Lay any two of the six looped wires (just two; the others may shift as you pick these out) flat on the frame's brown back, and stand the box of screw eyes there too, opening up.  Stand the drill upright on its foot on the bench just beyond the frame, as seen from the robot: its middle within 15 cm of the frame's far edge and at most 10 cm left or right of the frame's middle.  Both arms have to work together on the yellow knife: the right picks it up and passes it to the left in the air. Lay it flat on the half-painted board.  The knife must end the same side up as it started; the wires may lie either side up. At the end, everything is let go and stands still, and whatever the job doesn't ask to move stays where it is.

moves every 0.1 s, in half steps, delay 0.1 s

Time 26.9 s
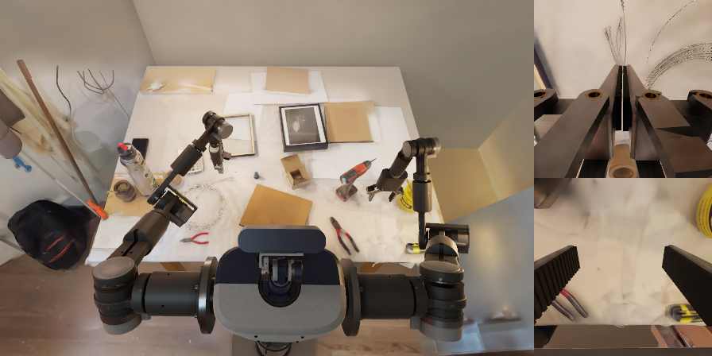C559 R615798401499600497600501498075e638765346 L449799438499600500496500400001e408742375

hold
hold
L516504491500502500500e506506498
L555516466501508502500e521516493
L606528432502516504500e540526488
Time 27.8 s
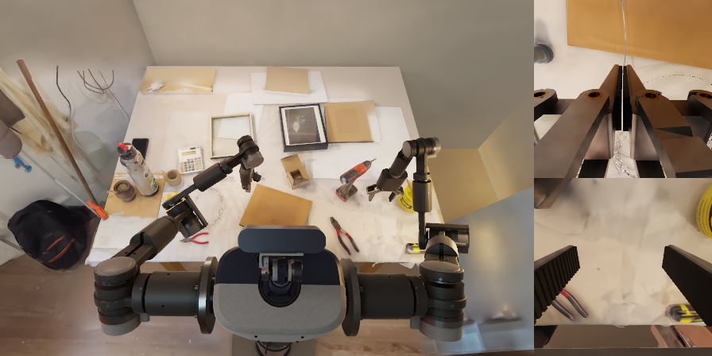C559 R615798401499600497600501498075e638765346 L483806413497600501478500402001e422749370

L631518331498530496500e564530467
L597510358498524496500e553522471
L554504412498516496500e531514481
L520502466499508498500e511506491
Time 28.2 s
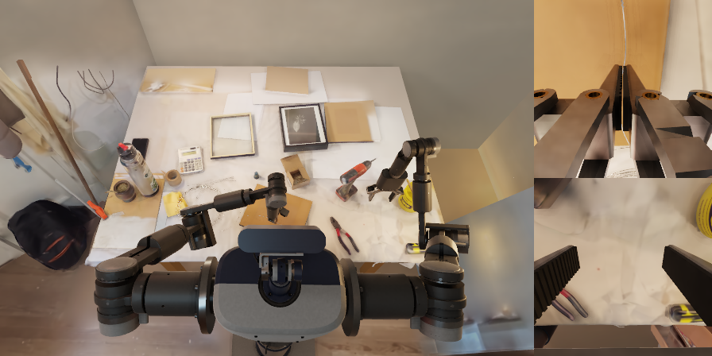C559 R615798401499600497600501498075e638765346 L508809381500600500460500409001e435754365

L505500491
hold
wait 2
L500512500500500500490
L500524500
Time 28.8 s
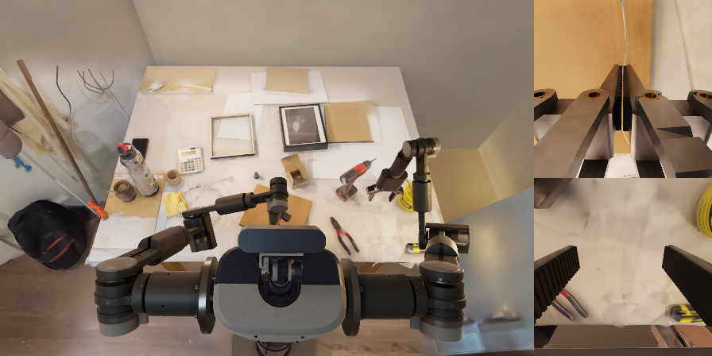C559 R615798401499600497600501498075e638765346 L509810378500600500458500409001e436755363

L499530498e506532472
L497530499e507534469
L500530494
L500518496
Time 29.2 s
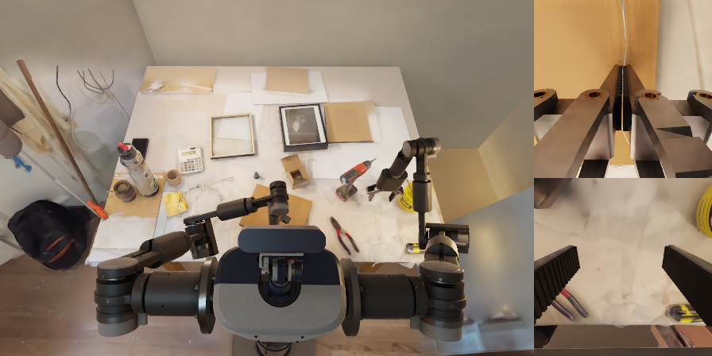C559 R615798401499600497600501498075e638765346 L509815378500600500458500409001e437760359

L499504498
Le506510489
L500500500500502500514e506510489
L503502497499502498514
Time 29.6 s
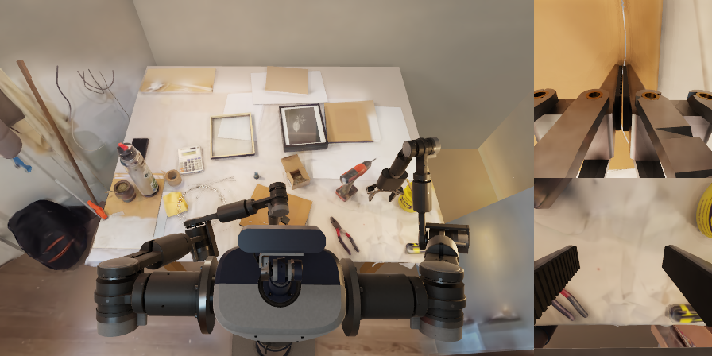C559 R615798401499600497600501498075e638765346 L508817378500600500458500409001e437762357

L500500500500500500512
hold
hold
hold
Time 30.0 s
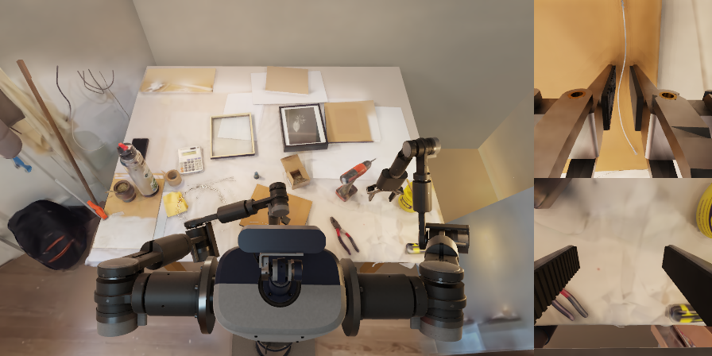C559 R615798401499600497600501498075e638765346 L508817378500600500458500409013e437762357

hold
L490464508500500500540
L479428517500500500540
L465426536502500499540
L449438549502500499530
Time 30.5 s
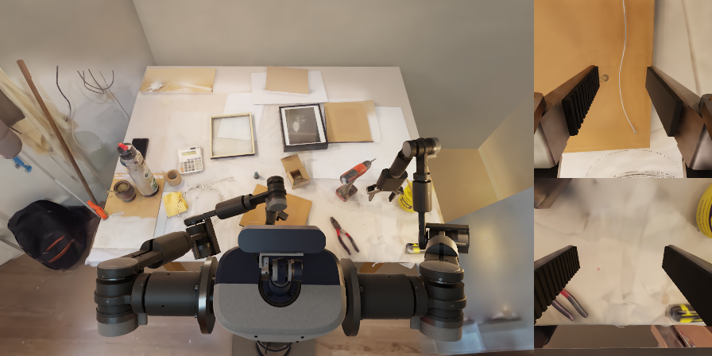C559 R615798401499600497600501498075e638765346 L505808380500600500457500410050e436759360

L440442553502500499518
L438442554502498499508
L464466532
L492490512
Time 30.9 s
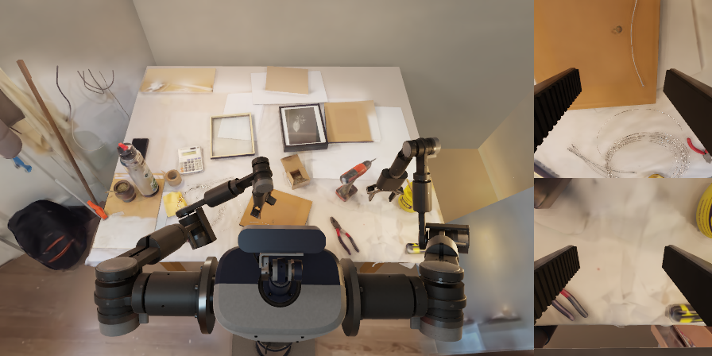C559 R615798401499600497600501498075e638765346 L494796390500600500457500410073e431754365

hold
hold
L481510523498492501500e486500504
L430532588496472502500e449496513
L359554656496450502500e407490521
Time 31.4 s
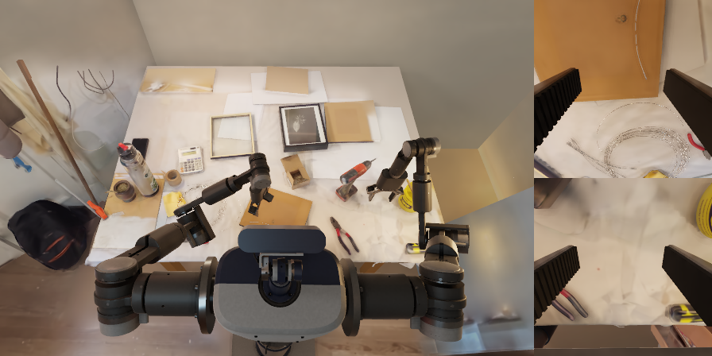C559 R615798401499600497600501498075e638765346 L490797395500600499462499408073e427753366

L292562691499436503500e381482521
L252554686501432502500e377476517
L261538643501440502500e394474510
L332518585501460502500e431478505
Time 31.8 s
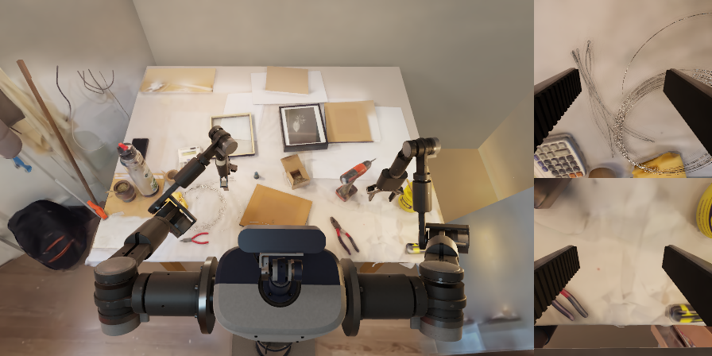C559 R615798401499600497600501498075e638765346 L448809432500600499505499400073e406750370

L429504532501484502500e470490502
L485500506
hold
hold
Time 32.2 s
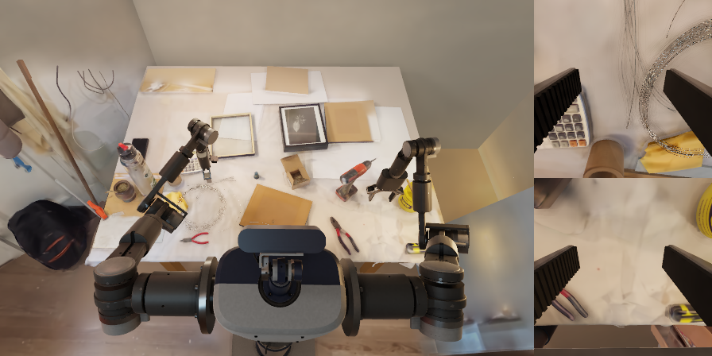C559 R615798401499600497600501498075e638765346 L433810439499600500517500401073e398748370

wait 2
L488518496e491510493
L460550488500494500500e473532477
L452556483500492500500e469536472
L473530487e482518484
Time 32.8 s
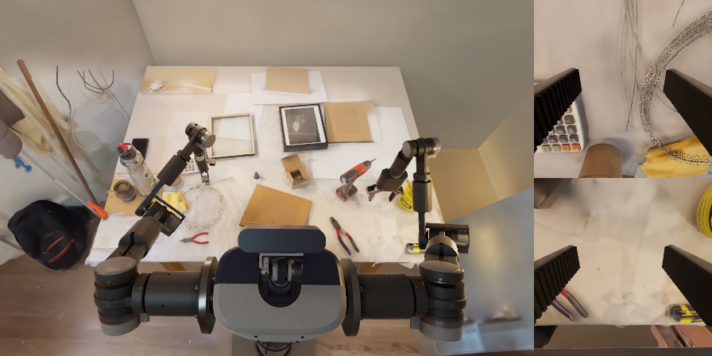C559 R615798401499600497600501498075e638765346 L429816438500600500519500402073e396751368

L493510494
hold
hold
hold
L501498502500500500460
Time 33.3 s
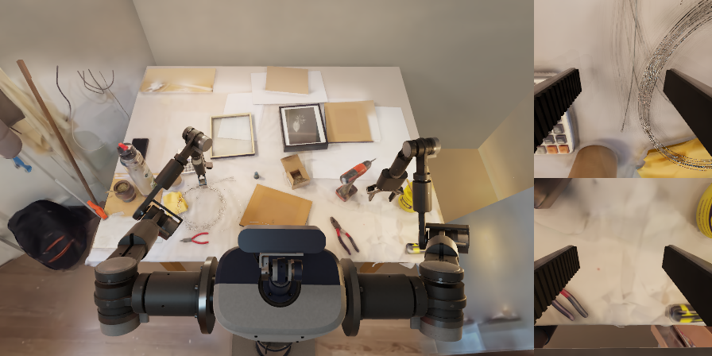C559 R615798401499600497600501498075e638765346 L427819437500600500520500402073e394753366

L501498502498500501460
L502498499498500501460
L502498499500500500471
L500500500500502500491
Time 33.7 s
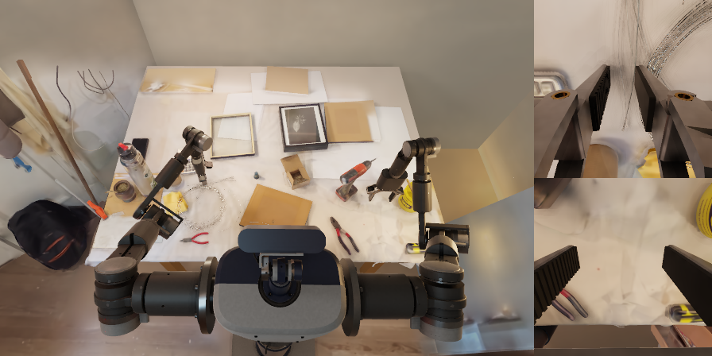C559 R615798401499600497600501498075e638765346 L427818437499600500520500402020e394753367

hold
hold
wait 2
L501502502
L501504502502500499500
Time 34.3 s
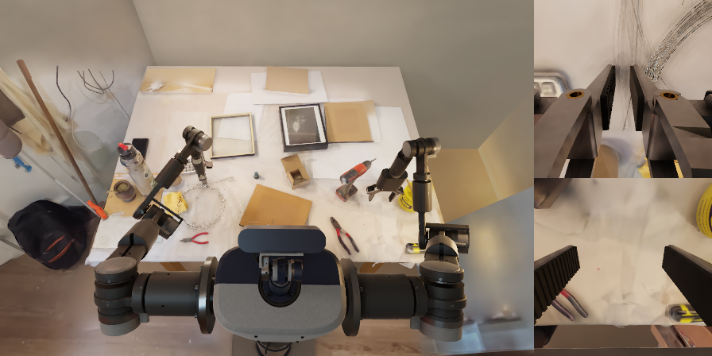C559 R615798401499600497600501498075e638765346 L427818437499600499520500402014e394753367

L500504500
L500506500
L498506501
L500506500
